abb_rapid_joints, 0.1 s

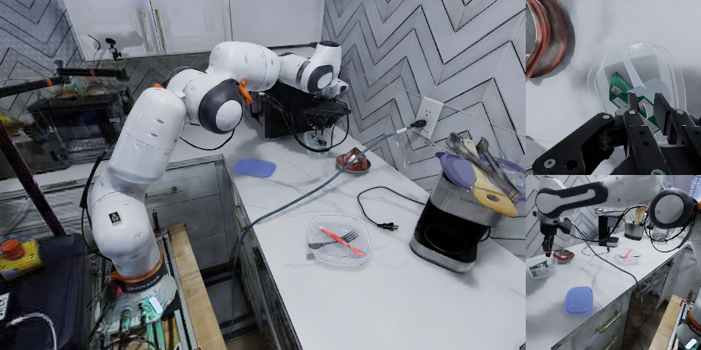R joints 5 33 14 -71 -1 116 -32, 740 218 124, 13 15 -98, -73 69 1, 21. Camera 109 -551 589, 35 74 -57, 90 -44 -2
MoveAbsJ [4.8,33.5,13.6,-70.7,-1.0,115.6,-31.6], vmax, fine, tool0;
g_MoveTo 20.8;

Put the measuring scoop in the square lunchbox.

MoveAbsJ [6.3,41.0,13.0,-61.8,-2.6,108.9,-32.7], vmax, fine, tool0;
g_MoveTo 21.1;
